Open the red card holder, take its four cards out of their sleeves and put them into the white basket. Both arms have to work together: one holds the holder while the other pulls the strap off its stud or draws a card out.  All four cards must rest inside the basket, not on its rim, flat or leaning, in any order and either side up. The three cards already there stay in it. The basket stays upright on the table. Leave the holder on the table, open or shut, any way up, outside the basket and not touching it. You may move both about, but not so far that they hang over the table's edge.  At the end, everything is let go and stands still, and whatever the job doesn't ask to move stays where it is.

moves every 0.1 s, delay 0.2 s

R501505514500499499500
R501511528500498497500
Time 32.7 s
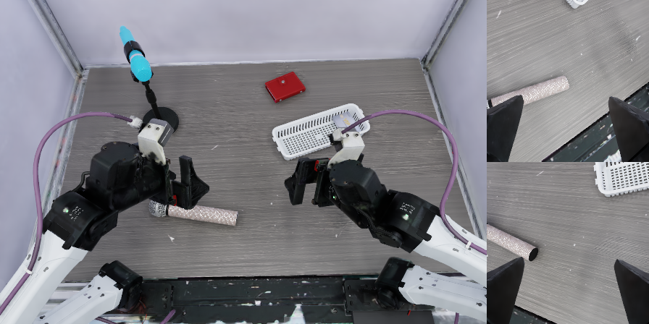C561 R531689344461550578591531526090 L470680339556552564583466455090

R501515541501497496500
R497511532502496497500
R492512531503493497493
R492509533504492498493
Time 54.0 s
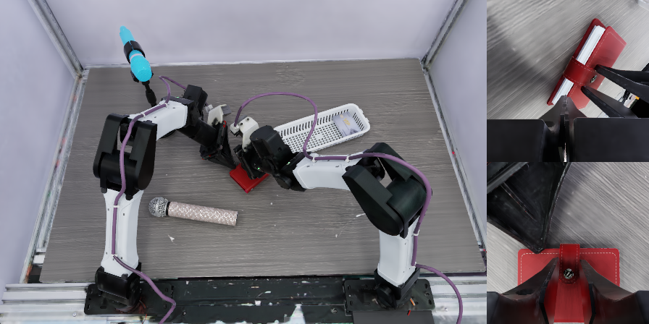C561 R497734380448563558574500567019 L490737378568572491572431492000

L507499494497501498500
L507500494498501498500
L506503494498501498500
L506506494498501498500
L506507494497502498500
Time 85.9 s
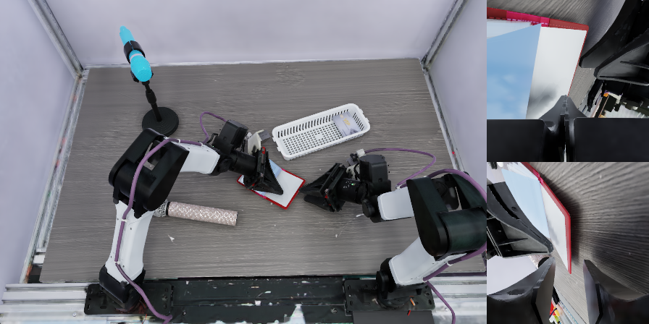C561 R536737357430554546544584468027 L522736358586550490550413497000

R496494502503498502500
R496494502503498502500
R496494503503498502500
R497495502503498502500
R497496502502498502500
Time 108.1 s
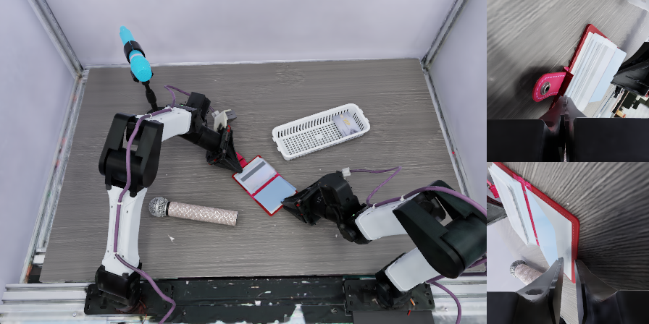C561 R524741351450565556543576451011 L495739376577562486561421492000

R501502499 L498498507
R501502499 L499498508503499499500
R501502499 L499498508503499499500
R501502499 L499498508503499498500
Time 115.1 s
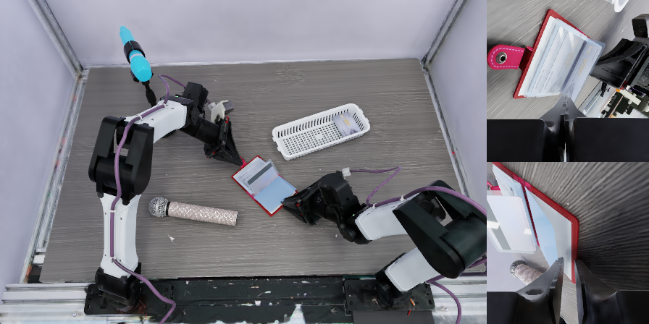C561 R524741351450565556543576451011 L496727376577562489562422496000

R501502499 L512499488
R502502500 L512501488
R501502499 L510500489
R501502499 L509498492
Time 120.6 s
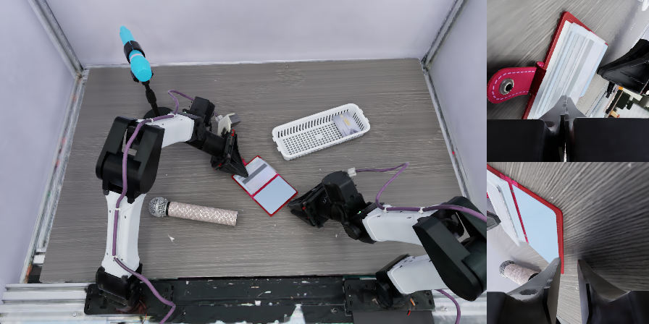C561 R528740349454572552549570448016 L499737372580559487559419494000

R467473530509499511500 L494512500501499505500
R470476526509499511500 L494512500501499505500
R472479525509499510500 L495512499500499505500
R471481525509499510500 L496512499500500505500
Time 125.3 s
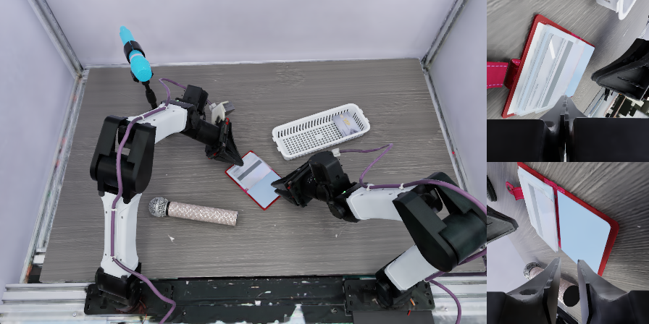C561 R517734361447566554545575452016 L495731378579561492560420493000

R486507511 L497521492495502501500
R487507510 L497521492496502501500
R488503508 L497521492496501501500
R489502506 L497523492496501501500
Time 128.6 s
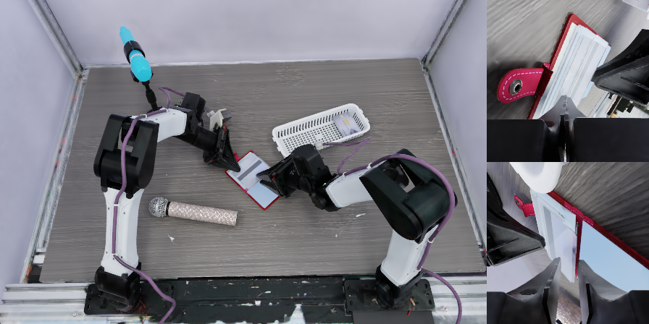C561 R508738369446563556543578454016 L493738377579560489560420495000

R501503498499500499483 L497507500
R501502499499500499490 L497507500
L498506499
L498505499
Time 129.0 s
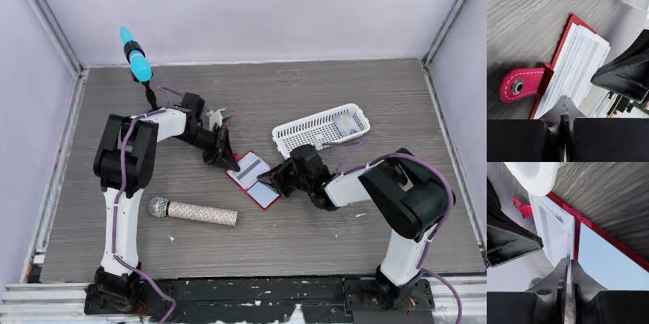C561 R508739369446564556544577454003 L493738377580560489559420495000

L498505499
L498505499
L498505499
L498505499
L498505499
L498505499
L498505499
L498505499
L498505499
L498505499
L498505499
L498505499
L498505499
L498505499
R503500496 L498505499
R505499494 L498505499
R507499491 L498505499
R510499489 L498505499
R511499487 L498505499
R512499487 L498505499
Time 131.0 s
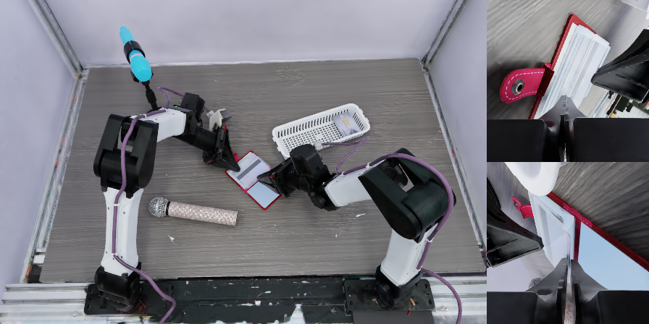C561 R508739369447564556544577454002 L493738377580559489559419495000

R510499489 L498505499
R510499490 L498505499
R510499490 L498505499
R509499491 L498505499
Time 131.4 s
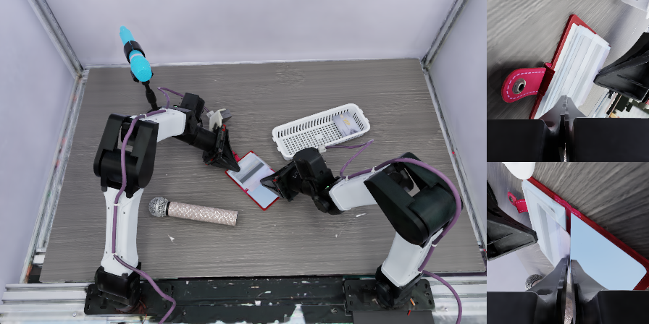C561 R510738366447564555544576453002 L493738377580559489559419495000

R507499493 L498505499
R505499496 L498505499
R505499496 L498505499
R505499496 L498505499
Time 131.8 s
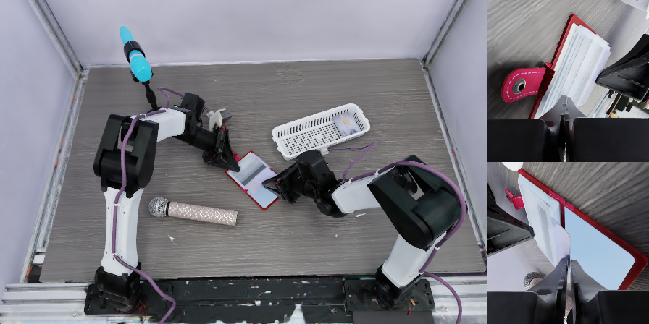C561 R511738365447565555544576453002 L493738377580559489559419495000

R503499497 L498505499
R501499498 L498505499
L498505499
L498505499
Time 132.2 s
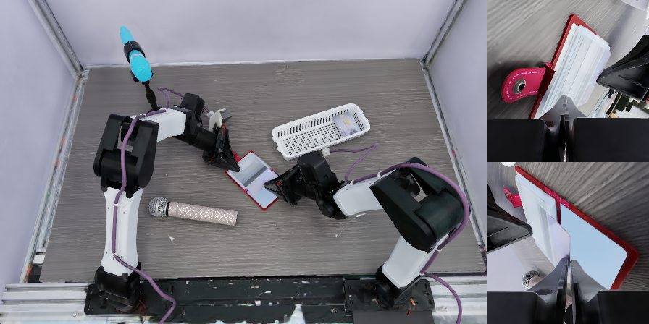C561 R512738364447565555544576453002 L493738377580559489559419495000

L498505499
L498505500
L498505499
L498505499
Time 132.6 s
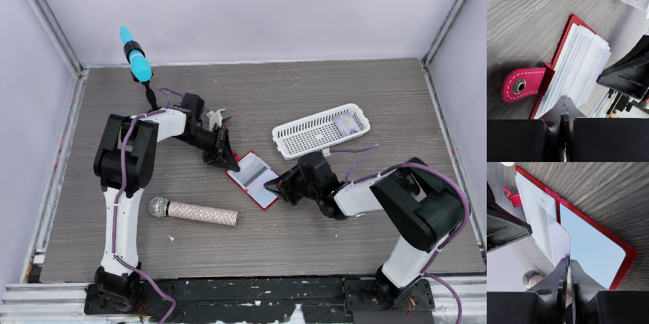C561 R512738364447564555544577454002 L493738377580559489559419495000

L498505499
L498505499
L498505499
L498505499
L498505499
L498505499
L498505499
L498505500
L498505499
R500500501500500500514 L498505499
R500500501500500500509 L498505499
R500500501500500500507 L498505499
R501502501 L498505499
R502502501 L498505499
R502502501 L498505499
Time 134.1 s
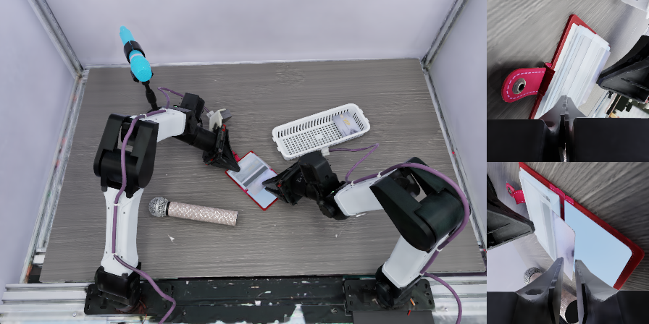C561 R512738364445563555544578455011 L493738377580559489559419495000

R502502501 L498505500
R501502502 L498505499
R499503502 L498505499
R498503503 L498505499
R498503504 L498505499
R498503505499501500489 L498505499
R498503505500501500489 L498505499
R498501505500501500494 L498505499
R498501505 L498505499
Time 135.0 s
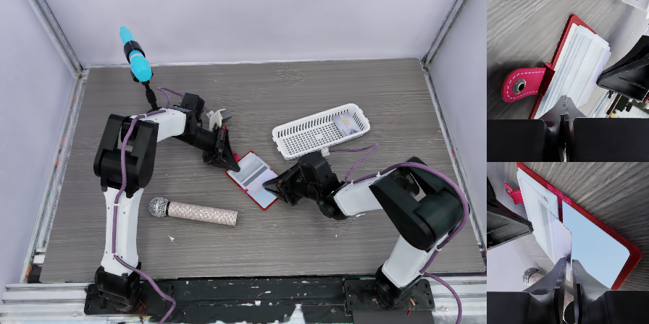C561 R512738364446564555544577454003 L493738377580559489559419495000

R498500505 L498505499
R498501504 L498505499
R499501502 L498505499
L498505499
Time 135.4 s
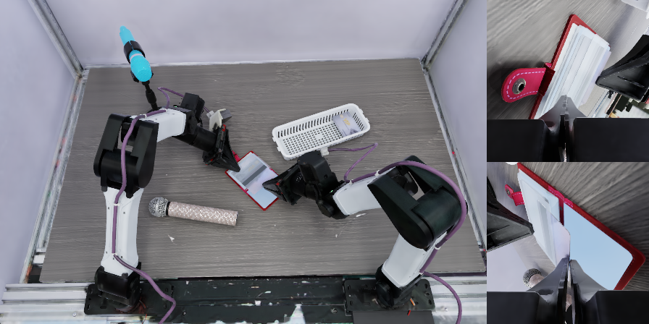C561 R511738364445563555544577455001 L493738377580559489559419495000

L498505499
L498505499
L498505499
L498505499
L498505499
L498505499
L498505499
L498505500
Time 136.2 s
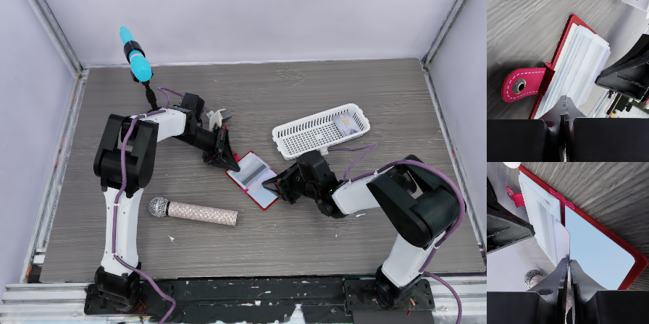C561 R511738365446563555544577454001 L493738377580559489559419495000

L498505499
L498505499
L498505499
R500500500500500500517 L498505499
R500500500500500500517 L498505499
R500500500500500500515 L498505499
L498505499
L498505499
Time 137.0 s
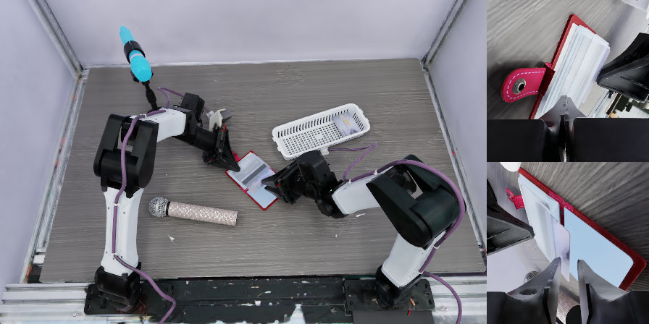C561 R511739365446564556544577454017 L493738377580559489559419495000

L498505499
L498505499
L498505499
L498505499
L498505499
L498505499
L498505499
L498505499
L498505499
L498505499
R498499500503499503500 L498505499
R497499501506499506500 L498505499
R497500502508499508500 L498505499
R498502500509499509500 L498505499
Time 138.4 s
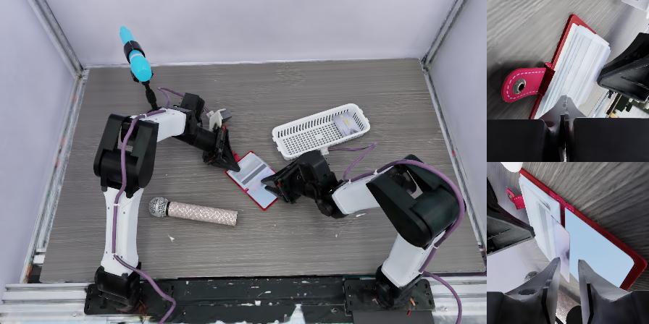C561 R511738366446562556543578455017 L493738377580559489559419495000

R499501499507500507500 L498505499
R499498499505500505500 L498505499
R501499498502500503482 L498505500
R501499498501500502482 L498505499
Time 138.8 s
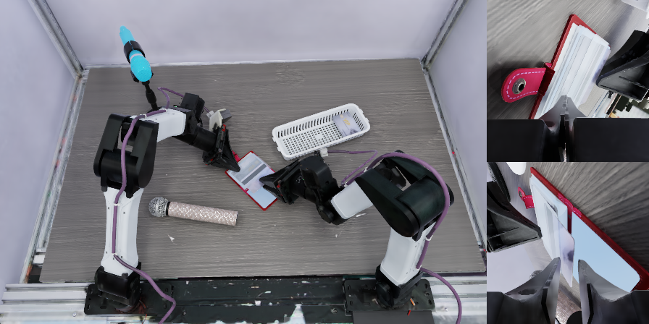C561 R510739366442554560538584461017 L493738377580559489559419495000

R502502496500500501489 L498505499
R502501497 L499505499
R502501497 L499505499
R502501497 L499505499
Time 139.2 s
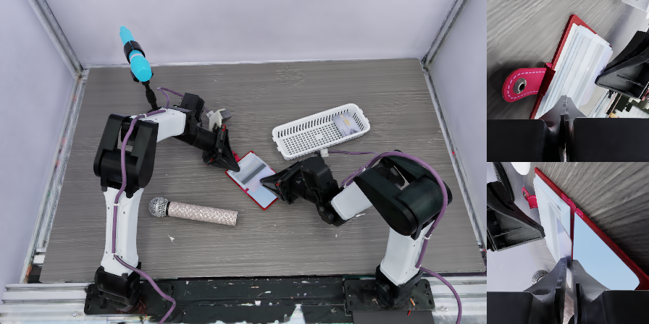C561 R510738367441553561536585462004 L493738377580559489559419495000

R501501498 L499505499
R501502498 L499505499
R501502498 L499505499
R501502499 L499505499
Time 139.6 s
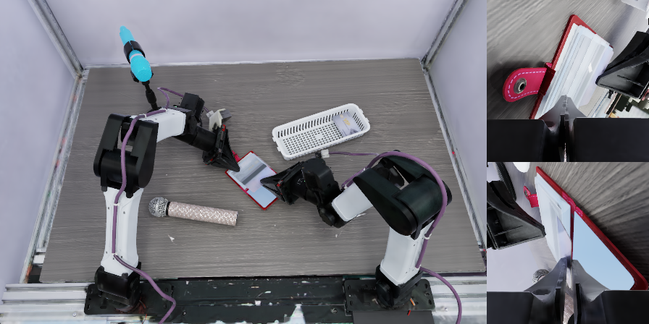C561 R510738366441552562535586462004 L493738377580559489558419495000

R501502499 L499505499
R501502499 L499505499
R500502499 L499505499
R500502499 L499505499
R500502499 L499505499
R500502499 L499505499
R500502499 L499505499
R500502499 L499505499
R500502499 L499505499
R503501496 L499505499
R506501493 L499505499
R509500489 L499505499
R512500486 L499505499
R513501486 L499505499
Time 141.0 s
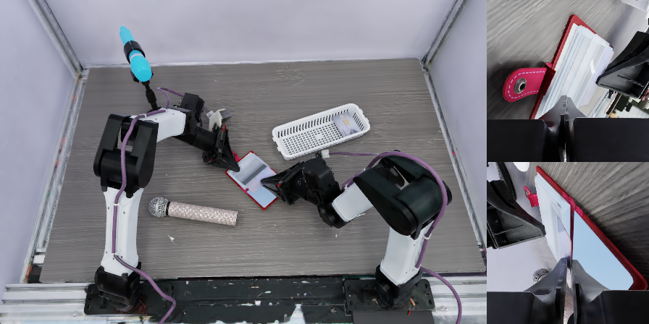C561 R510738366440551562535586463004 L493738377580559489558419495000

R513502487 L499505499
R513503487 L499504499
R514504487 L499505499
R513496487497500496500 L499504499
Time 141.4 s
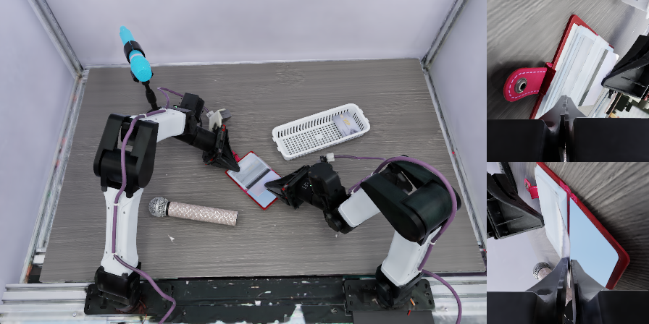C561 R513737362440550562535586463002 L493738377580559489558419495000

R514492486494500493500 L499505499
R513486486491500491500 L499505499
R510481490491500491500 L498505499
R506487496493500493500 L499505499
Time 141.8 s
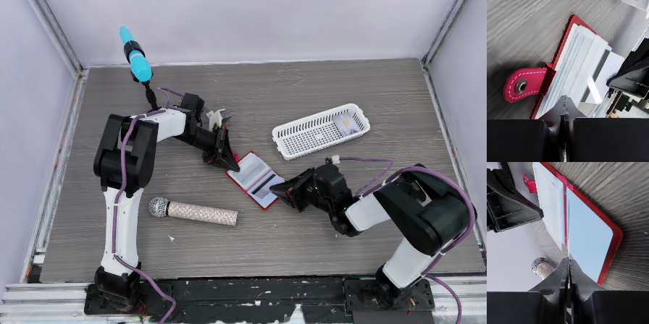C561 R516734359441553561537585462000 L493738377580559489558419495000

R503492501495501495500 L499505499
R502499502497501497500 L498505499
R501499503 L498505499
R499493506 L499505499
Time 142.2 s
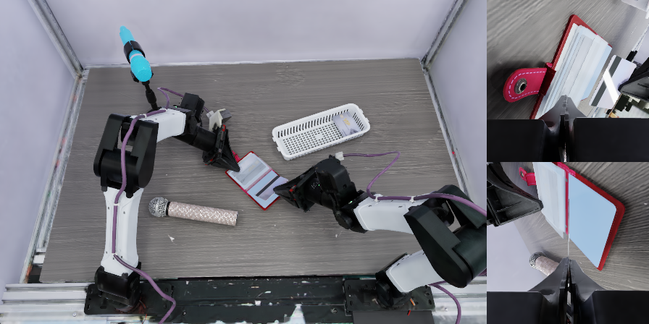C561 R518731356444561556542579456000 L493738377580559489558419495000

R497490508503501501500 L499505499
R497489509503501502500 L498505499
R497490508503501502500 L499505499
R498492505503501501500 L499505499
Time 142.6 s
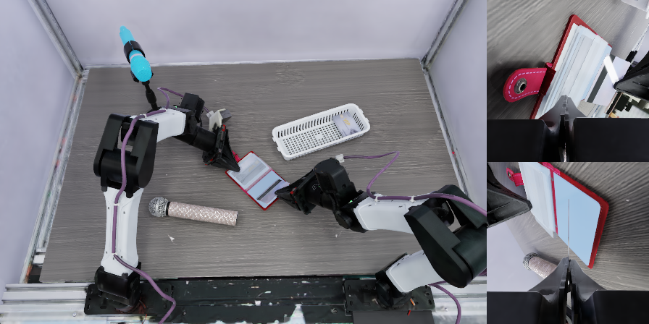C561 R519732356445563555544578454000 L493738377580559489558419495000

R499496502 L499505499
R499496501 L498505499
R500498502 L498505499
R500499502 L499505499
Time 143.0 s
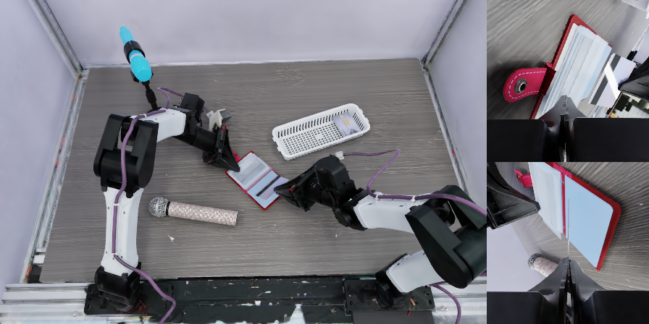C561 R518730357445562556543579455000 L493738377580559489558419495000

L499505499
L499505499
L498505500
L498505500
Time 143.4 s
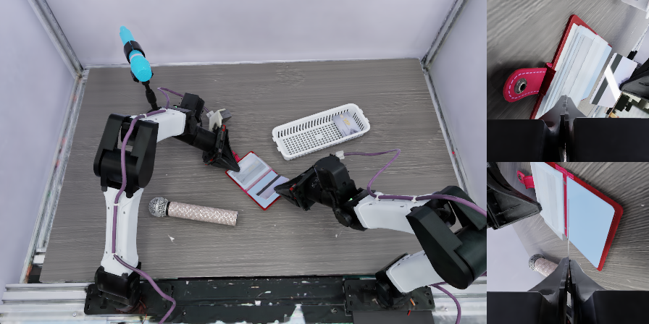C561 R519730357445561557543579456000 L493738377580559489558419495000

L499504499
L499505499
L498505499
L498505499
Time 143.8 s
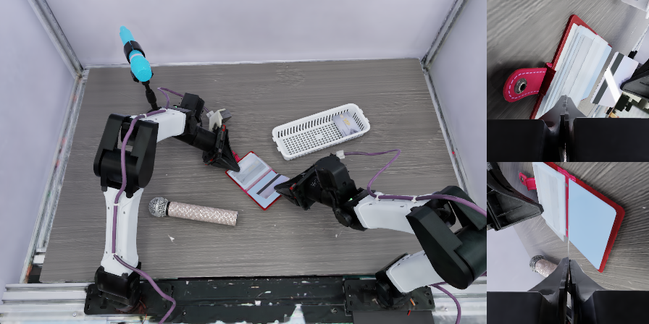C561 R519730358445561557542579456000 L493738377580559489558419495000

L499505499
R507490507497502499500 L499500499
R513479514495505498500 L499495500
R517472519494507497500 L500492499
R523474523492508496500 L500490500
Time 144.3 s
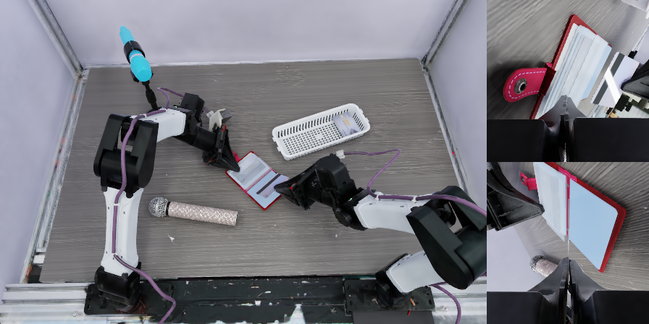C561 R519729359446561558542579456000 L493738377580559489558419495000

R528487521489507495500 L500488501
R532500519486507493500 L499486501
R533505519485506493500 L499486501
R530508519485505493500 L499486501
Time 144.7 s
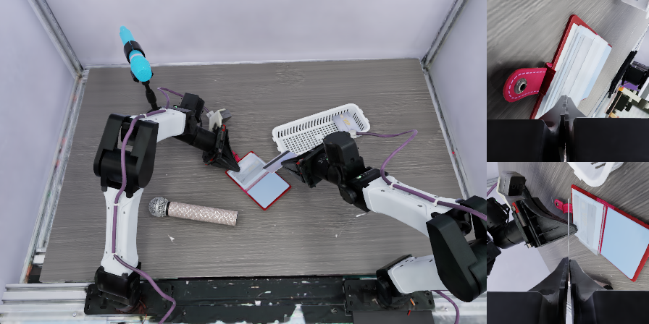C561 R524716370453561564537580452000 L493738377580559489558419495000

R528509519485504494500 L500486501
R529510520486504494500 L500486501
R529510520486504495500 L500486501
R528510520486504495500 L500486501
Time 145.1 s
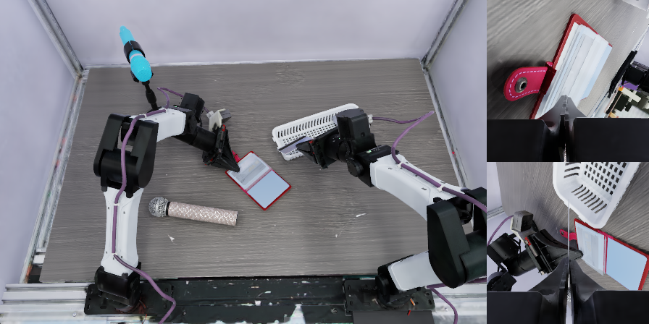C561 R534714381462567563535574442000 L493738377580559488559419496000

R529511521486504495500 L500486502
R528512521487504496500 L501487503
R526513518487504496500 L503487504
R520514509488503497500 L504487505502500496500
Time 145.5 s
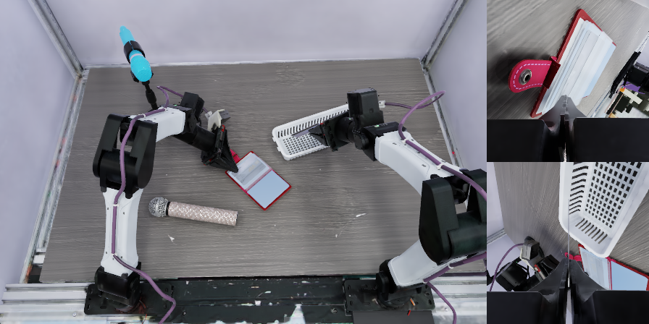C561 R543713392470573561533568435000 L491738376577562488562422497000

R516517505489502497500 L505488505502500495500
R513518502490502498500 L506488505502500495500
R513519503491502498500 L506489504502501495500
R513518503491502498500 L506489503502501495500
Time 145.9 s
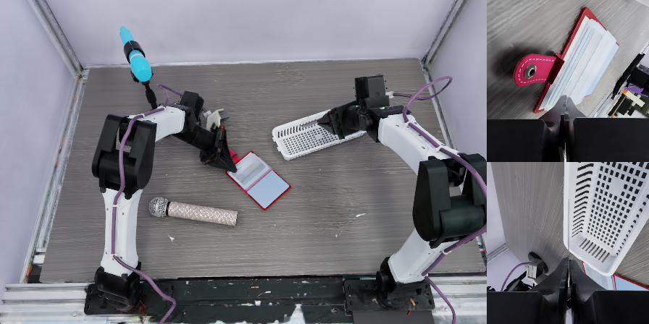C561 R548714398475577558531564429000 L491738376575565489565424497000

R512516502492502498500 L505490502501500495500
R510514502493501498500 L504492500500500495500
R510514501493501498500 L504493499500500496500
R510514500493501498500 L503496499500500497500
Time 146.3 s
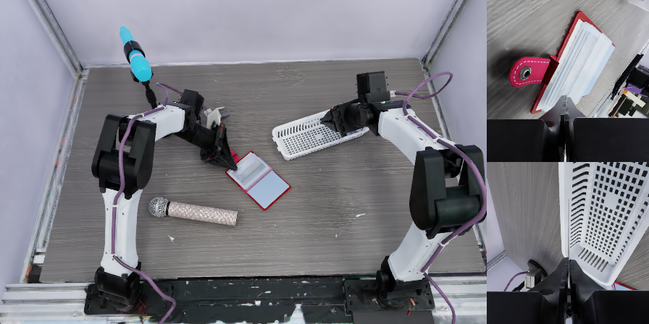C561 R551716401477579556529561426000 L491736377576564489564423496000

R510514500493502497500 L502499498
R509513498493501498500
R507512497494501498500 L499503498
R506511495494500498500 L499503497
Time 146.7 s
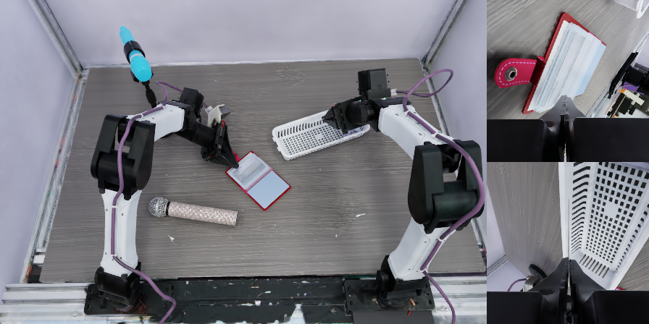C561 R553718403478580555529560425000 L492734378578561490561421494000

R505511494494500498500 L498503497
R505511494495500499500 L499503497
R505511494495500499500 L499502498
R504510494495500499500
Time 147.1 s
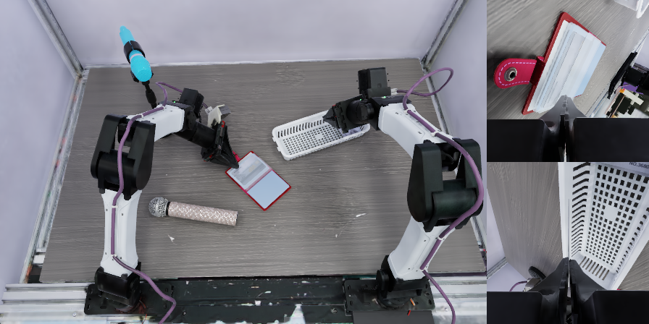C561 R553718404479581555528559424000 L492735377579561490561421495000

R503507495496500499500
R501504496
hold
R500498501
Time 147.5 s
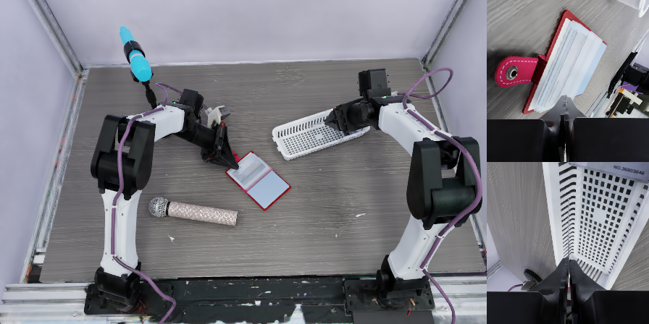C561 R554721402480583551529555422000 L492735377579561490561421496000

R500498501
R500498502
R499498501
R499498501
R499498501
R499498501
R499498501
R500498501
R500512501
R500526501
R499529501
R500533497
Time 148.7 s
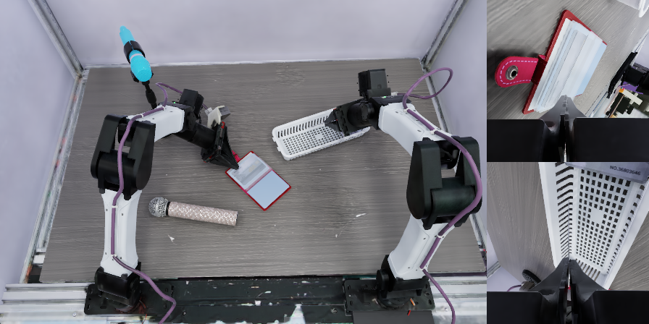C561 R554721403480583552529555422000 L492735377579561490561421496000

R500529496
R500522497
R500517497499500500518
R500516496499500500518
